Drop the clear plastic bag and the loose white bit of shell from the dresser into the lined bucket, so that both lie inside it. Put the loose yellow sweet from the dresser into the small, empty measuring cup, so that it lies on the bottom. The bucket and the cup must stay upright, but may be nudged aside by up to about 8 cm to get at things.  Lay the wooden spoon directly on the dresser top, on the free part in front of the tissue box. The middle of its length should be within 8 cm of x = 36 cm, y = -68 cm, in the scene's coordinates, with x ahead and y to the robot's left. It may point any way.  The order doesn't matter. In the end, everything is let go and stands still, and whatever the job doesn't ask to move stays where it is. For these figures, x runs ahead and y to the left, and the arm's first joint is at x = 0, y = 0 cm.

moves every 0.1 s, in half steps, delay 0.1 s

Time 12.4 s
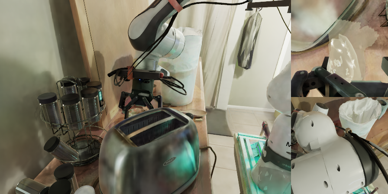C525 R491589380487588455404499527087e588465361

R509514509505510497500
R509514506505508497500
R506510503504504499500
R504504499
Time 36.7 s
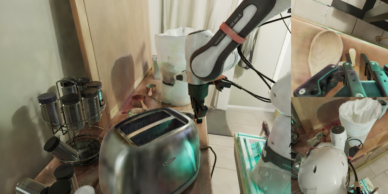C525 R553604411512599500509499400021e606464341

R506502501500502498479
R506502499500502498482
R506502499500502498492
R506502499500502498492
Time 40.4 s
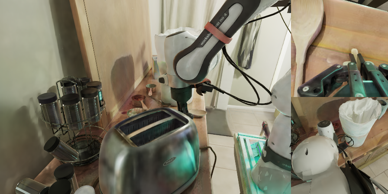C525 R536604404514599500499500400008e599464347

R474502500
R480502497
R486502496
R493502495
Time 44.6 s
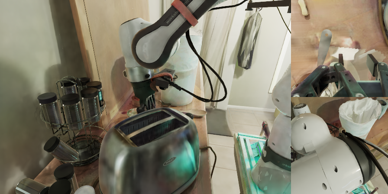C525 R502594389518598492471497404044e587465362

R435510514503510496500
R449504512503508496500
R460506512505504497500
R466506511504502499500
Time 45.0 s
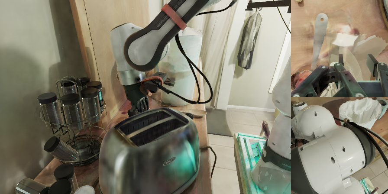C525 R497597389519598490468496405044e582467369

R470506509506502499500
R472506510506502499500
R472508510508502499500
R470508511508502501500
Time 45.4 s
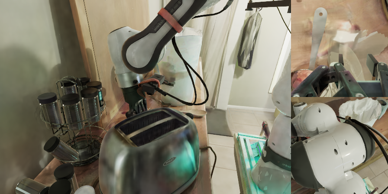C525 R495599390520597489468496405044e580469373

R470508509506502501500
R470506507506502501500
R473504506506502503500
R475504504506502503500
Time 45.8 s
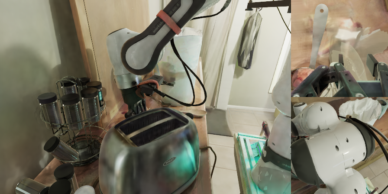C525 R495600391521597490468497405044e579469374

R477502504
R477502504
R477502504
R477502502
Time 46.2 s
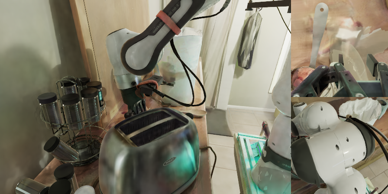C525 R494600391521597491467498405044e579470375

R482500499
R488500498
R494498499
hold
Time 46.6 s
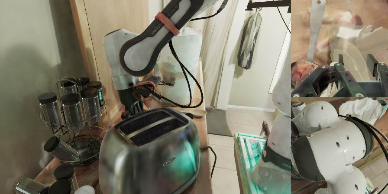C525 R492600391519598492467499406044e578470376

hold
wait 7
R502496502500498498510
R500492502500498498510
R493494505500498500507
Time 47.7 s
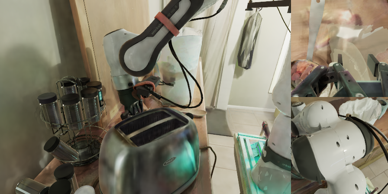C525 R491600391519598492467499406050e577470376

R489496506
R485498508
R483500505
R487502504
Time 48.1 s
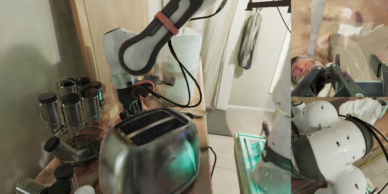C525 R490600392518598493468499405054e577470376

R492502501
R496502499499502496460
R498502500499502496460
R500500500499502496464
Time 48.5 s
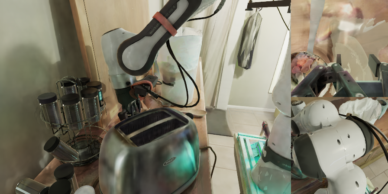C525 R488600392518598492468499405040e576471377

R500500500499500496474
R502502500498500498483
R502508498500500498493
R504512499
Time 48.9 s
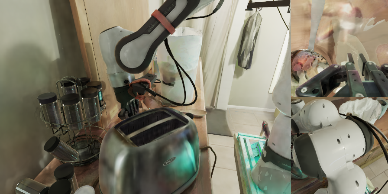C525 R488599392519598493468499405014e576471378

R504512499
R504510499
R504510499
R504510499
R504510499
R504510499
R504510499
R504510499
R504510499
R504510499
R504510499
R504510499
R504510499
R504510499
R504510499
R504510499
R504510499
R504510499
R504510499
R529510494
R556510491
R583510487498498500500
R608510485498496500500
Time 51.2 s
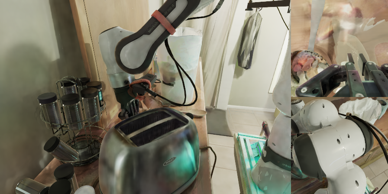C525 R489599392520598493467500406014e577470376

R628510486498488500500
R638510487500480500500
R642508488500478502500
R640508486502476502500
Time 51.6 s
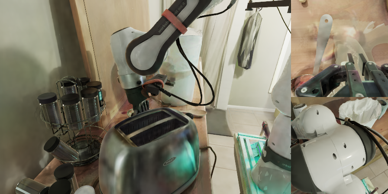C525 R501599390521597492472498404014e582467369

R640506486504476503500
R638506487503476505500
R632506501505476505500
R618504511505480505500
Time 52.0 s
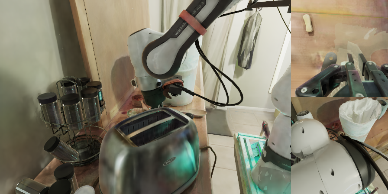C525 R516599387523597493483497401014e590464356

R602504518505482505500
R574504516503488507500
R560504518503490509500
R550504516503492509500
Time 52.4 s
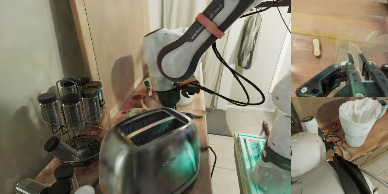C525 R528599389524597496491498400014e597464346

R546504515503492509500
R544504515503492507500
R540504514501492506500
R539504512501494506500
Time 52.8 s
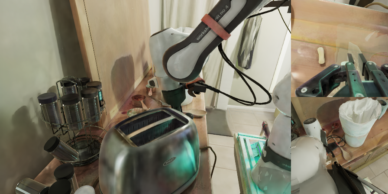C525 R532599390524597497495498400014e599464343

R536504514501494508500
R537504512501494508500
R531504509503496509500
R525504508503496509500
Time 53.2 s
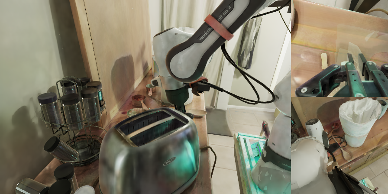C525 R535599392524597497497498400014e601464342

R519504505503498507500
R517504505501498506500
R515504504501498506500
R515504504501498506500
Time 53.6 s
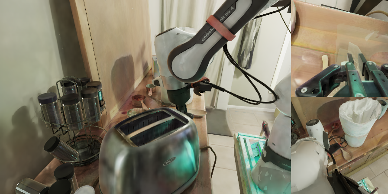C525 R536599392524597498498498400014e601464341

R515504504501498506500
R515504504
R512502504
R506502501
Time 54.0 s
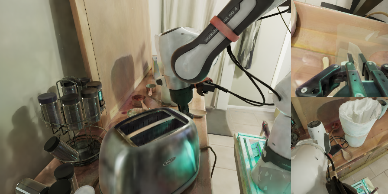C525 R537600392521598498499499400014e603465339

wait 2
R496502499
R496502499
R496502499
R496502499
R496502499
R496502499
R496502499
R496502499
R498490500
R498478502
R488478498500508498532
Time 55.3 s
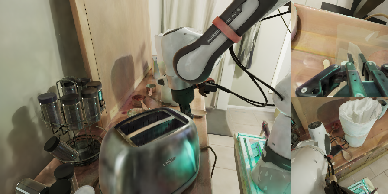C525 R538600392521598499499499400014e604465337

R480480497501512496532
R473482494501516496529
R473482494501516496519
R471484493501516496540
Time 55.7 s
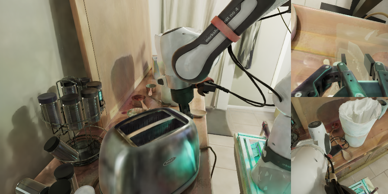C525 R537600392521598498495499400040e603465338

R471484493501516494533
R469484493501516494532
R468484495501516494523
R470482497503516494514
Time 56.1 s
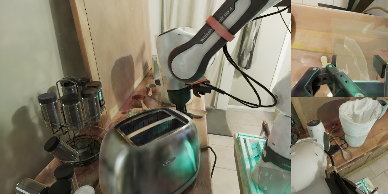C525 R535600391522598496490498401068e601464341

R478482499503512494505
R484480501503508494500
R488480502503506494500
R489480502505504495500
